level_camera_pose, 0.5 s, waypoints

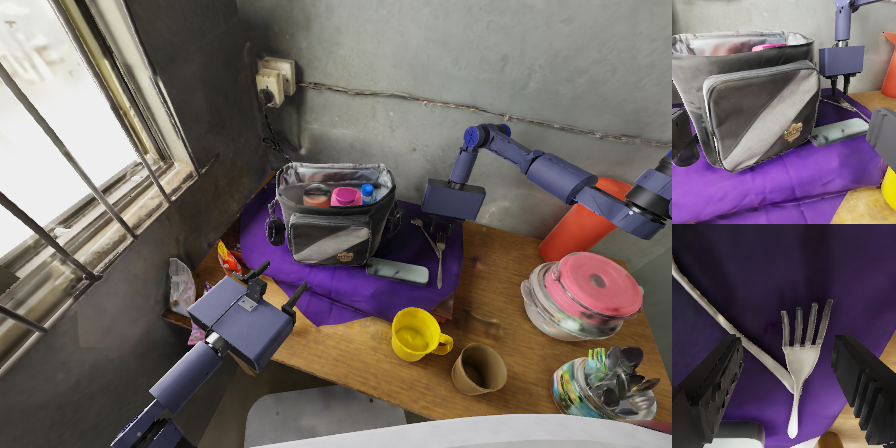R 318 668 554, -6 97 -23, 97 0 -24, 41. L -97 480 281, 53 13 84, 84 0 -53, 82. Base. Head -8 50. Camera 769, 0 76 65, 100 -1 0
R579667389494597477597500476041 L476620320553513584584500447082 B500500500 E500500

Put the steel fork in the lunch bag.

R581673389494597477597500476008 L476620320552514584585500447082
